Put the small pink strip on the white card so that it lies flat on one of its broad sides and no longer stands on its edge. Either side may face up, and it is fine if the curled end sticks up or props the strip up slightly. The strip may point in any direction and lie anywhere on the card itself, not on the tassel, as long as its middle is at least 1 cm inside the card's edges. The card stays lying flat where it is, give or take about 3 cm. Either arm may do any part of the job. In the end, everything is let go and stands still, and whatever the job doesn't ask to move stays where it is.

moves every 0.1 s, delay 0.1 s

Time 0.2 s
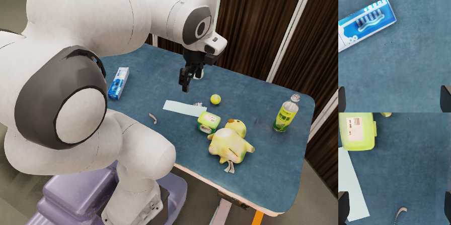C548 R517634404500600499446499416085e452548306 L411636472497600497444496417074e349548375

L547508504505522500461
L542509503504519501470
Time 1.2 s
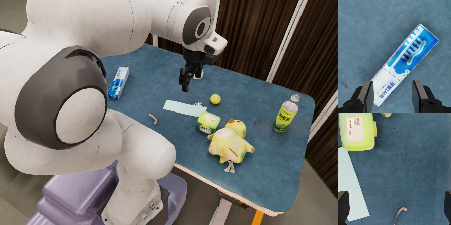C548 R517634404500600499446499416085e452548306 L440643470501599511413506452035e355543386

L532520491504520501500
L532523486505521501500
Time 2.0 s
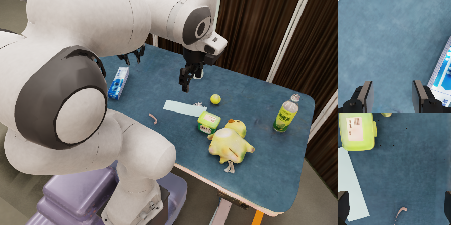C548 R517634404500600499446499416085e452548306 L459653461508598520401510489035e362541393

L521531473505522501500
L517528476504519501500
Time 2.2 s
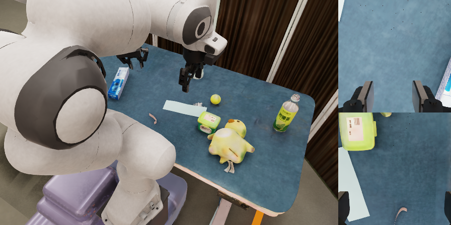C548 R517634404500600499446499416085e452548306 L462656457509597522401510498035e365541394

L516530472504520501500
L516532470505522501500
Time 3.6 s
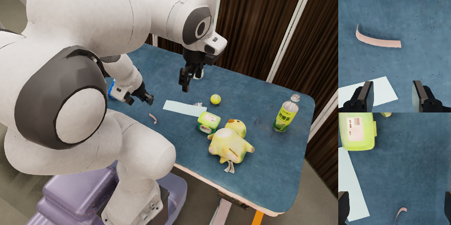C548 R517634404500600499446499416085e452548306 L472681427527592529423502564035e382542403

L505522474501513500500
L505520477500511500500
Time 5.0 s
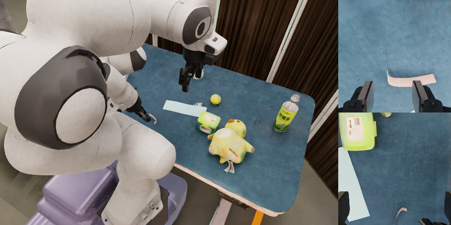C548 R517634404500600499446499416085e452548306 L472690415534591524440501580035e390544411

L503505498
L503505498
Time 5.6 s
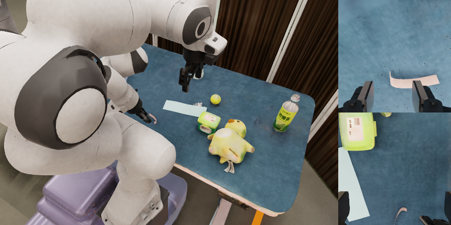C548 R517634404500600499446499416085e452548306 L473691414534591525440500580035e392545412

hold
hold
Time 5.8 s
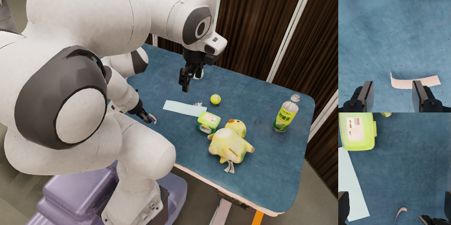C548 R517634404500600499446499416085e452548306 L473691414534591525440500580035e392545413

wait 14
L505507503
L510514504
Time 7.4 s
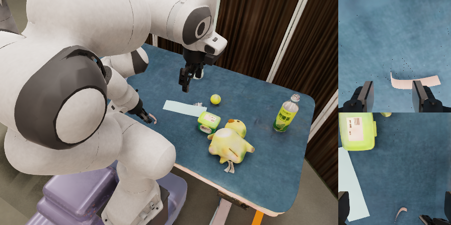C548 R517634404500600499446499416085e452548306 L473691414534590526440500580035e392545413

L510514504
L512521502
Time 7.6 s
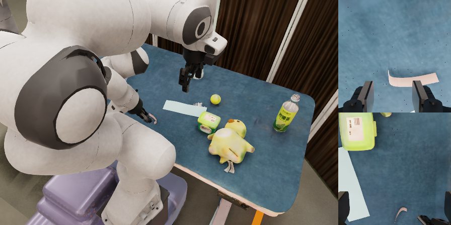C548 R517634404500600499446499416085e452548306 L474692416535590527440499580035e393545414

L512524501497499501500
L511526501497499501500
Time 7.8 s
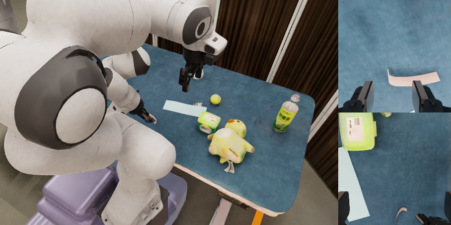C548 R517634404500600499446499416085e452548306 L475693416535589528440499580035e395546416

L510525501497499502500
L509523500497499502500
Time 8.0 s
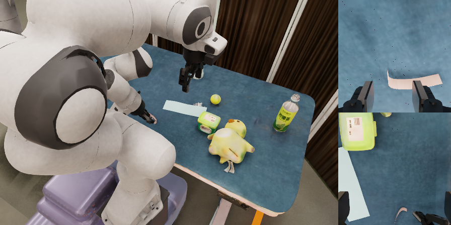C548 R517634404500600499446499416085e452548306 L476696417535590527440499580035e398548419

L509521499
L509519499
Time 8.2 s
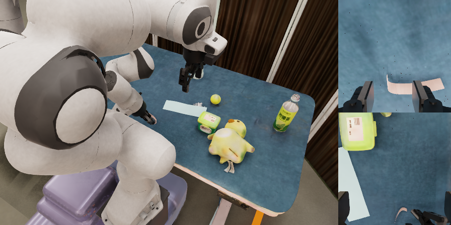C548 R517634404500600499446499416085e452548306 L476698418534590527440499580035e400549422

L508517498
L507517498
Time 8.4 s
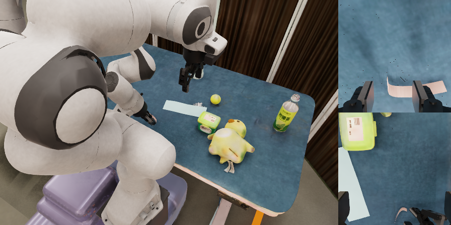C548 R517634404500600499446499416085e452548306 L477699418534590527440499580035e401550424

L506516498
L505514498
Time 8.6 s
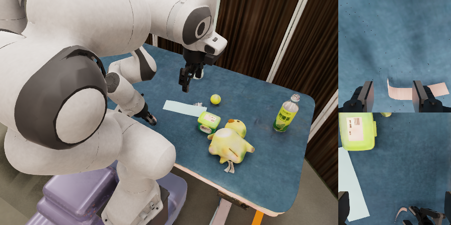C548 R517634404500600499446499416085e452548306 L477700418534590527440499580035e402551425

L505512497
L504510497
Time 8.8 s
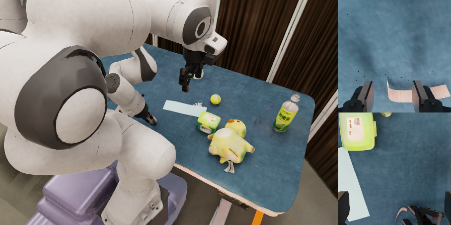C548 R517634404500600499446499416085e452548306 L478701418534590526440499580035e403552426

L504508497
L503508497
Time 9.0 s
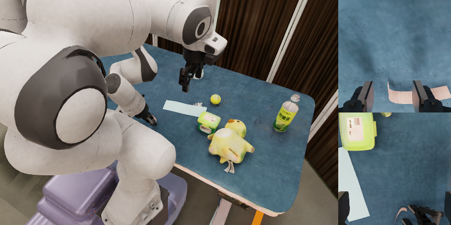C548 R517634404500600499446499416085e452548306 L478701418534590526440500580035e403552426

L503508497
L503507497
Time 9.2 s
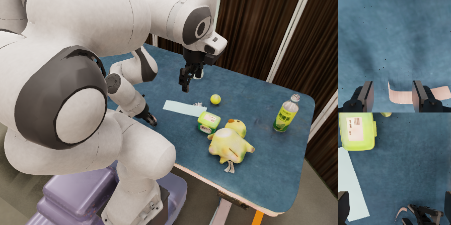C548 R517634404500600499446499416085e452548306 L478702418534590526440500580035e404552426

L502506497
L501503498
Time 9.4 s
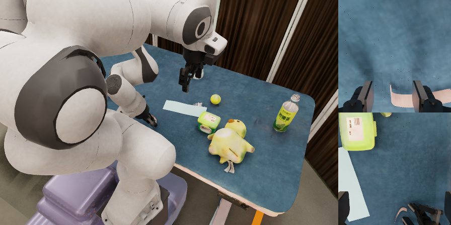C548 R517634404500600499446499416085e452548306 L478703418534591526440500580035e405553427

hold
hold
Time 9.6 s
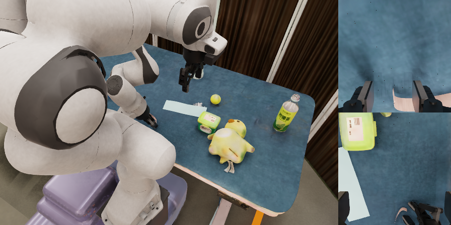C548 R517634404500600499446499416085e452548306 L479704417533591525439500580035e405554428

L500498501
L500498501
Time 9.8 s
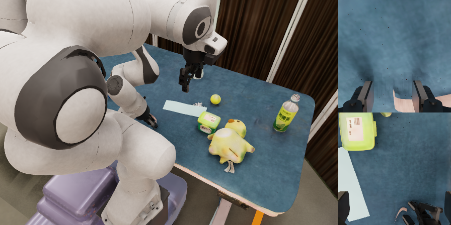C548 R517634404500600499446499416085e452548306 L479704418533591525439500580035e405554428

L500498501
L499498501
L499498501
L499498501
L499498501
L499498501
L499498501
L499498501
L499498501
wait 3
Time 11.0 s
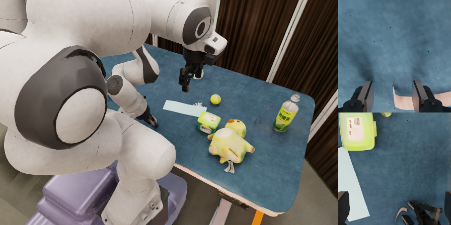C548 R517634404500600499446499416085e452548306 L479703418534591526439500580035e405553428

L498500499
L498501499
L498501499
hold
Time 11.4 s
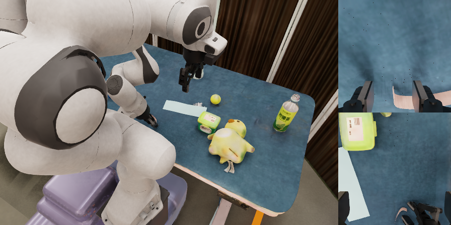C548 R517634404500600499446499416085e452548306 L479703418534591526440500580035e405553428

hold
hold
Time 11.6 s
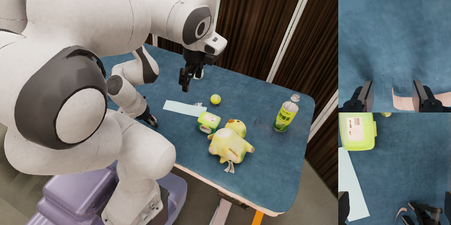C548 R517634404500600499446499416085e452548306 L479703418533591525440500580035e405553428

hold
L500500500500500500465
L500500500500500500465
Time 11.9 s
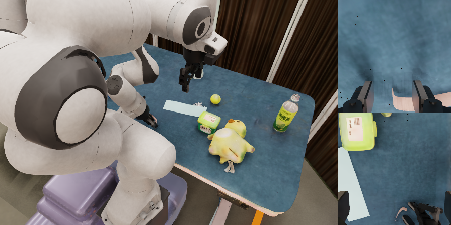C548 R517634404500600499446499416085e452548306 L479703418533591525440500580033e405553428

L500500500500500500467
L500500500500500500476
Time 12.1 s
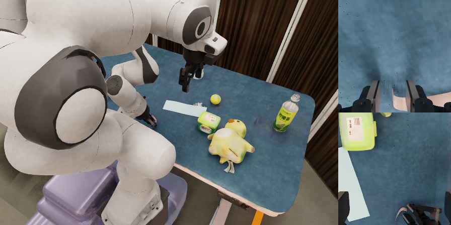C548 R517634404500600499446499416085e452548306 L479703418533591525440500580015e405553428

L500500500500500500485
L500500500500500500494
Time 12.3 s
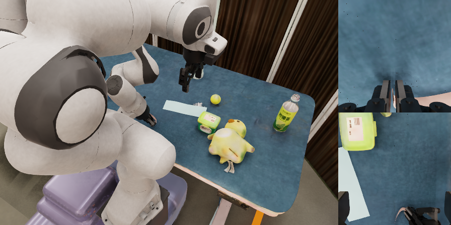C548 R517634404500600499446499416085e452548306 L479703418533591525440500580001e405553428

hold
hold
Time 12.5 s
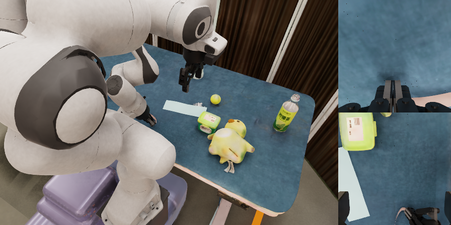C548 R517634404500600499446499416085e452548306 L479703418533591526440500580001e405553427

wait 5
L500494500
L500488500
L500474500
L499462498
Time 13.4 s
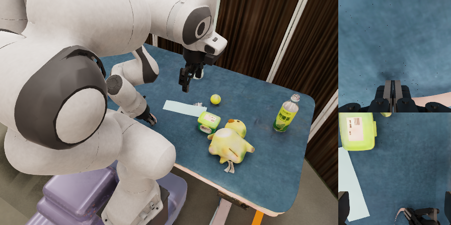C548 R517634404500600499446499416085e452548306 L479702418534591526439500579001e403552426

L499456499
L498455500
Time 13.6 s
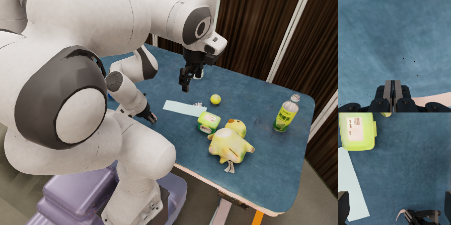C548 R517634404500600499446499416085e452548306 L479697417533591525439501579001e400549422

L496467501
L495480501
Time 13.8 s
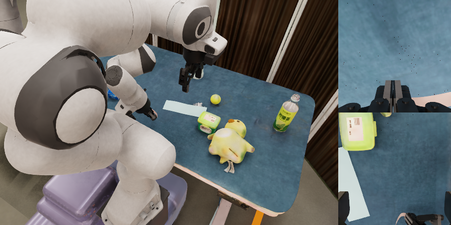C548 R517634404500600499446499416085e452548306 L480691417534590526439500579001e396547417

L494491501
L495498499
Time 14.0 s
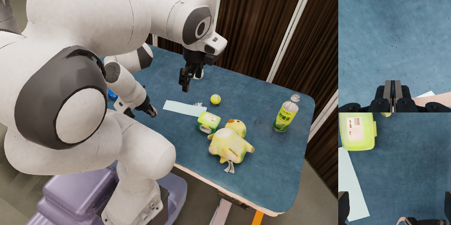C548 R517634404500600499446499416085e452548306 L479688418535590527439499579001e393545414

L497500498
L499501498
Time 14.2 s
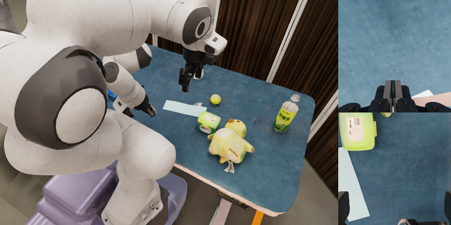C548 R517634404500600499446499416085e452548306 L479688418534590527439499579001e393545413

hold
hold
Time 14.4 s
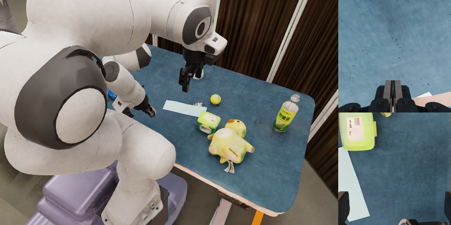C548 R517634404500600499446499416085e452548306 L479688418534590526439500579001e393545414

hold
hold
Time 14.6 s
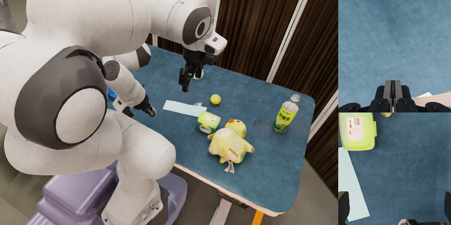C548 R517634404500600499446499416085e452548306 L479688418533591526439500580001e393545414

hold
hold
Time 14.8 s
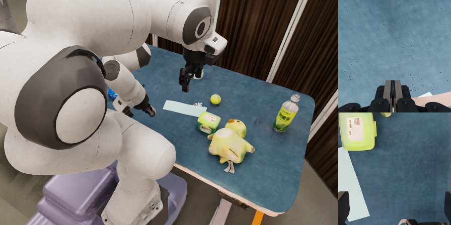C548 R517634404500600499446499416085e452548306 L479688418534591526440500580001e393545414

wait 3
L504500503497499501499
L508499506495497503499
L514498511491495506499
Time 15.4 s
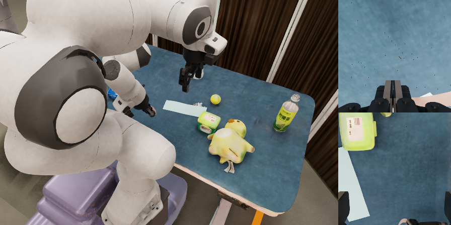C548 R517634404500600499446499416085e452548306 L479688418532591525439501579001e392545414

L515498513491496506499
L519498515488495507499
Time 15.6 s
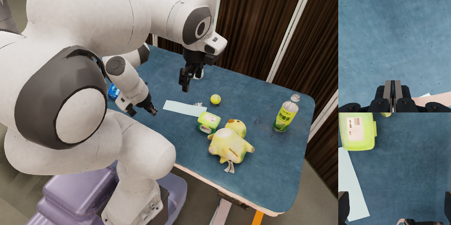C548 R517634404500600499446499416085e452548306 L481687420528594522436502577001e392545415

L517500512489496506499
L523499514486495508499
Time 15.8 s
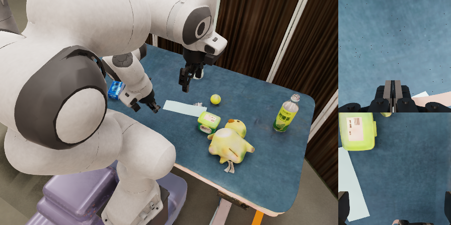C548 R517634404500600499446499416085e452548306 L482686423524595517433504574001e392545416

L528498517483494511499
L533498521480492513499
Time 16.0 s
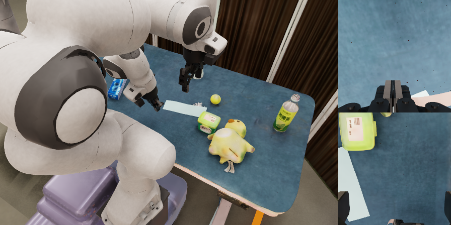C548 R517634404500600499446499416085e452548306 L485685425520597511430506571001e393546418

L536497522478491514499
L539498521476491515499
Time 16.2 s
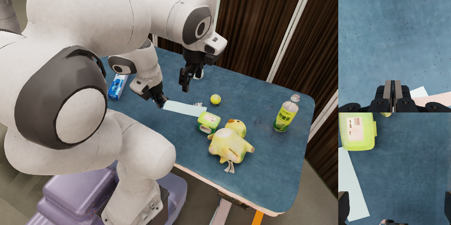C548 R517634404500600499446499416085e452548306 L489684430514599504426507567001e394547423

L540499520475491515499
L541500519474491515499
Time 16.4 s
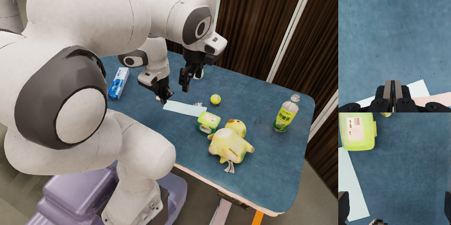C548 R517634404500600499446499416085e452548306 L493683434507600495422509562001e396550431

L541502519474490515499
L541504520474490515499
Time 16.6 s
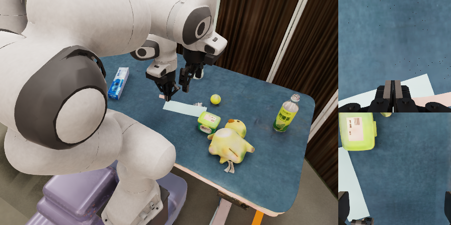C548 R517634404500600499446499416085e452548306 L498682437501599484418510556001e398555439

L540507522474490516499
L540512522474490516499
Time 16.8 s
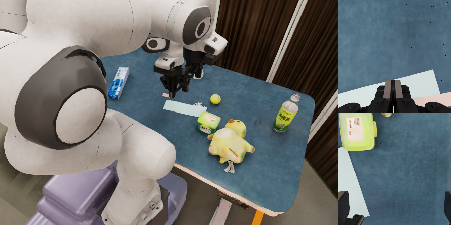C548 R517634404500600499446499416085e452548306 L502681441496596472414511550001e402562446

L541517521475490516499
L538527515475489517499
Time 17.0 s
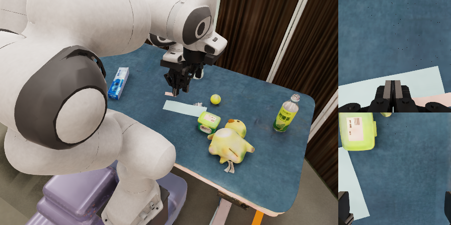C548 R517634404500600499446499416085e452548306 L506682445492591460411511544001e406569453

L534533510477490516499
L526531505483492514499
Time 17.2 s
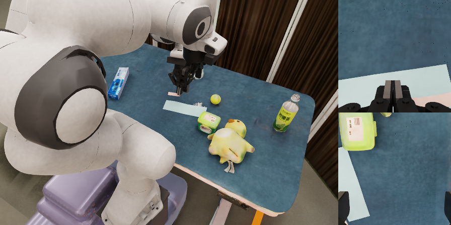C548 R517634404500600499446499416085e452548306 L510685447489585449408511539001e411579457

L519531500486493513499
L513526497488494512499
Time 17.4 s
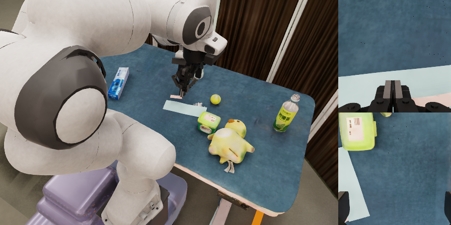C548 R517634404500600499446499416085e452548306 L513689447487580442407510535001e415587460

L509519497492495511499
L506516497496496509499
